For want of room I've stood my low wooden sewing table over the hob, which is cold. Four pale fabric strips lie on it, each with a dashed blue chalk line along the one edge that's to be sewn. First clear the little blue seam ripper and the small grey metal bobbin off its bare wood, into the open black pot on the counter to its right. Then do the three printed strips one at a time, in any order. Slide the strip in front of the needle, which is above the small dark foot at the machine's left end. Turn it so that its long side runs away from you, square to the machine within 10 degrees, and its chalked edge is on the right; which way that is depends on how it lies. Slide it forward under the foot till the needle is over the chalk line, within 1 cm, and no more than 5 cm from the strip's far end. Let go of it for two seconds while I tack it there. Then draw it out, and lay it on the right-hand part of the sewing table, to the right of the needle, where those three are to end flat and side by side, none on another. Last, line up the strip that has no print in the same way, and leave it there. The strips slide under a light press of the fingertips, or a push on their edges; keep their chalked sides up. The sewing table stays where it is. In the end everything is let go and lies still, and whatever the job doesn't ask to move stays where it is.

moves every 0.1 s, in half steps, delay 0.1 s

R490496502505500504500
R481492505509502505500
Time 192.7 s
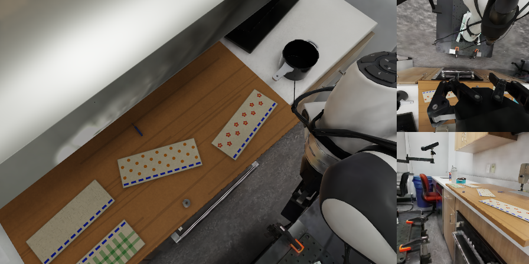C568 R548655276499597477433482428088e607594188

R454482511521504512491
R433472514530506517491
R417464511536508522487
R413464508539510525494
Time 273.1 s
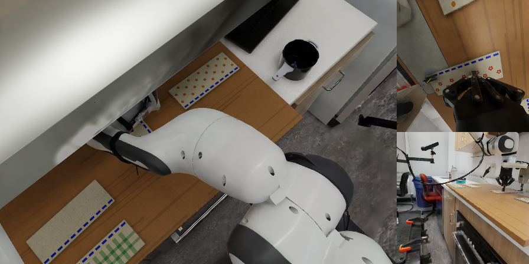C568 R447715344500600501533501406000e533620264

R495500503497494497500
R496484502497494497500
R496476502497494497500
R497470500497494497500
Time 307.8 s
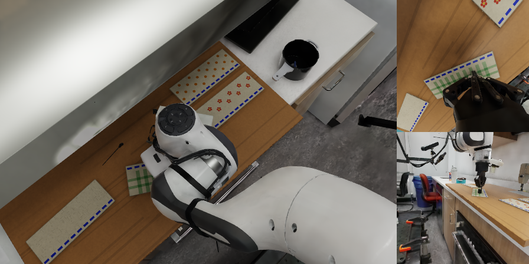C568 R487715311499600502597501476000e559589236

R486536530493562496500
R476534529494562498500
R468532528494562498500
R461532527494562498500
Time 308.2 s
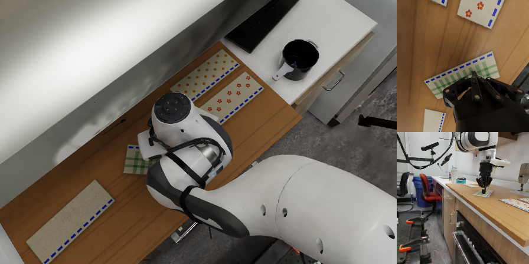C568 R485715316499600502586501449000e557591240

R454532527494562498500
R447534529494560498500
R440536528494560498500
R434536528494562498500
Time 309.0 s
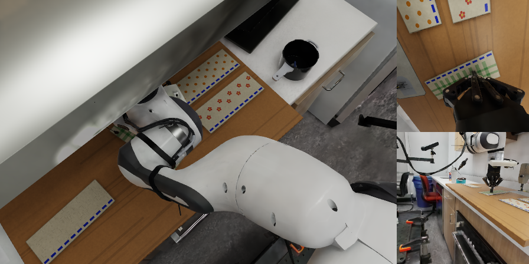C568 R470715326500600502547502412000e547599248

R446544515494544498500e453546537
R439546517494542498500
R450544510494530498500
R462544505494526498500e464538527
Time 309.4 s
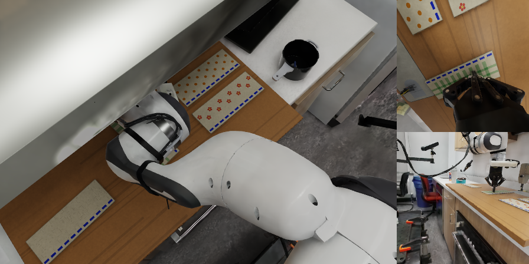C568 R464715328500600502535502406000e543602250

R462544505494528498500
R466546503494522498500
R477548499494516498500
R480550496494516498500
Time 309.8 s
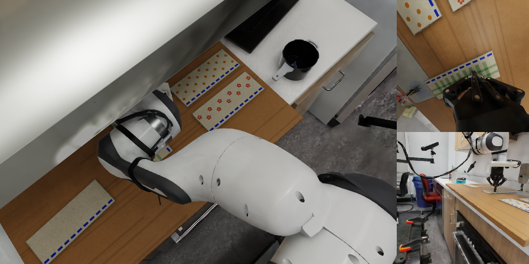C568 R460715330500600502526502403000e540605252

R480548496494516498500
R484546494494514498500
R488546493493510499500
R492546491493508499500
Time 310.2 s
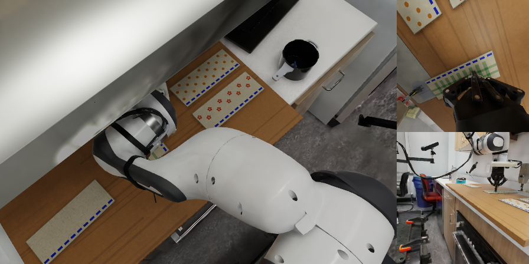C568 R458715331501600502522502402000e539606253

R495544491493508499500
R496542489494508500500
R500500500500500500500
hold
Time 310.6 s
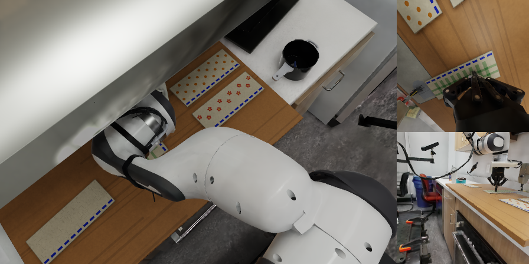C568 R457715331501600502522502402000e538606253

hold
hold
hold
hold
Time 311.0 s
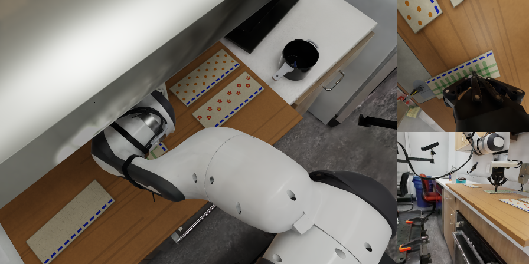C568 R457715331501600502522502402000e538606253

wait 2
R501518498496500499500
R501534498493500499500
R501532498493500499500
R501532498493500499500
R496532505493500499500
R491532511493500499500
R478532526494498500500
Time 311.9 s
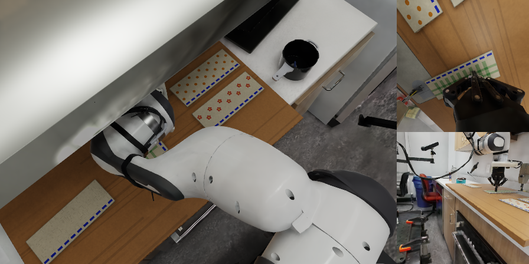C568 R457715332501600501522501403000e538607254

R468532538494496500500
R460532547494494500500
R458532553494494500500
R463532547494496500500
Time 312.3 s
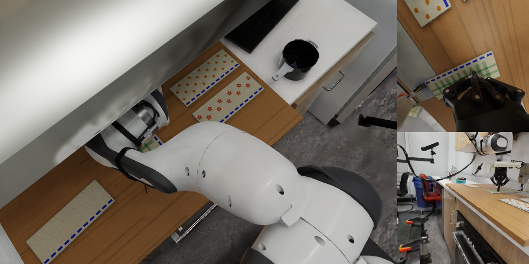C568 R453715336502600501525501403000e535611256

R468532538494496500500
R478530526
R487530515
R494526508
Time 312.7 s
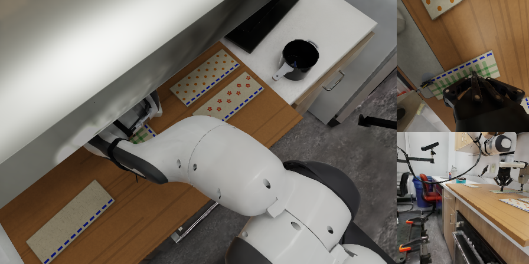C568 R449715341502600501527501404000e532617260

R498524506
R500520503
R500516503
R502500501
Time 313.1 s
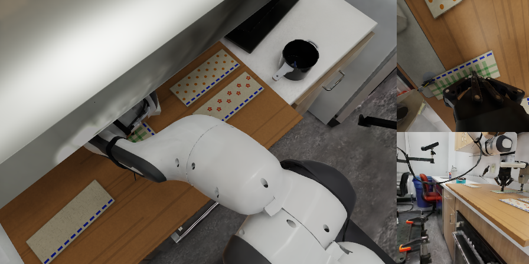C568 R448715342502600501527501404000e531618260

R502484501
R502476501
R500470500
R501476498
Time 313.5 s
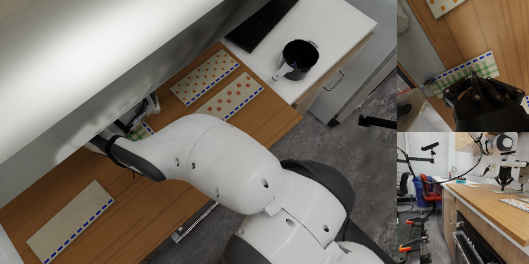C568 R448714342502600501527500404000e531618261

R503484497
R504490495
R507494495
R507494495
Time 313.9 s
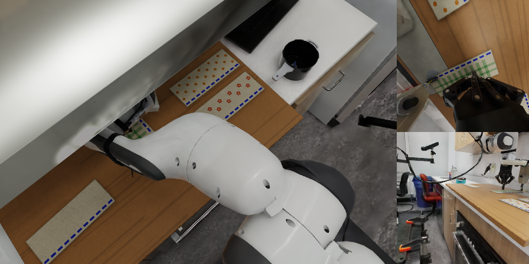C568 R448712343502600501527500404000e531618261

R505494494
R504494495
R501494493
R498496493
R498496493
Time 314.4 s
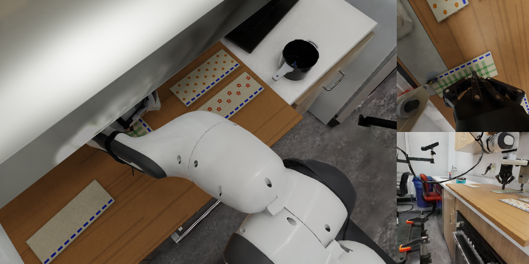C568 R449712343502600500527499404000e531618261

R500498494
R500498497
hold
hold
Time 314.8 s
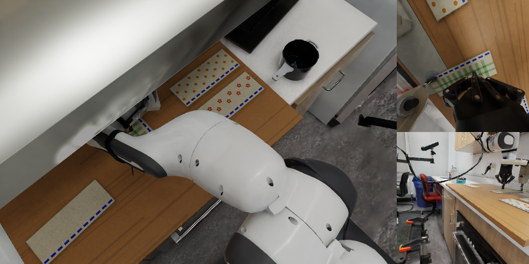C568 R448711342501600499527498404000e532618261

hold
hold
hold
hold
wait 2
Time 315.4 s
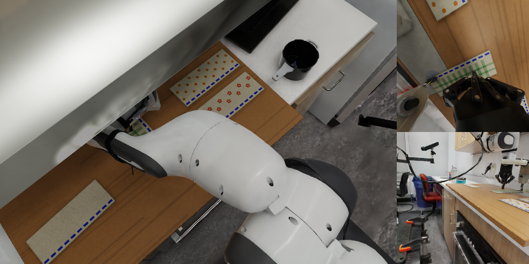C568 R448711342501600499527498404000e532618261

hold
hold
hold
hold
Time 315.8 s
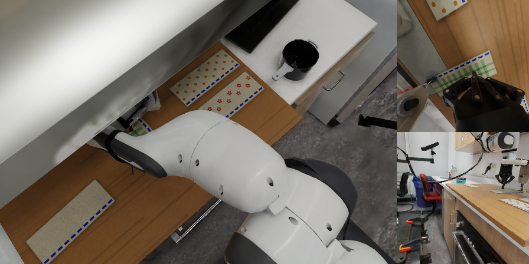C568 R448711342501600499527498404000e532618261

hold
hold
hold
hold
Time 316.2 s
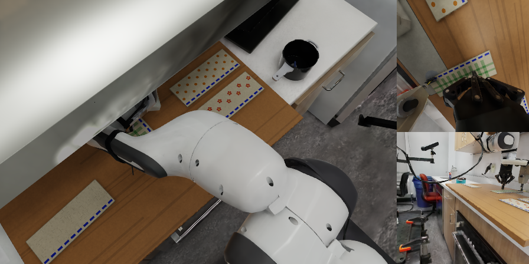C568 R448711342502600499527498404000e532618261

hold
hold
hold
hold
